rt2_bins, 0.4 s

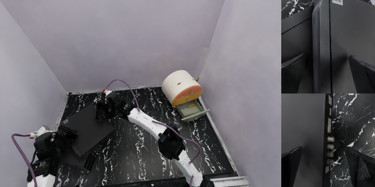R 397 187 179, 38 75 -54, 58 -65 -49, 83. L 270 354 181, 80 23 -56, 53 -70 48, 85. Camera -48 -33 873, 65 -2 -76, -7 -100 -3

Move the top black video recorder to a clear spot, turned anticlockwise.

0 123 135 127 128 128 128 18 128 128 127 129 128 128 13
